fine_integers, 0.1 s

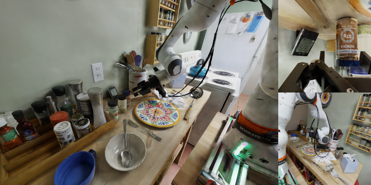R 546 147 89, 49 74 -47, -84 55 0, 64. Camera 88 566 408, 63 -63 -46, -69 -72 4
54625,14726,8882,-10041,18601,6017,6442

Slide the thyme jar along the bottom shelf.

51164,10917,14023,-9143,19495,5351,5999
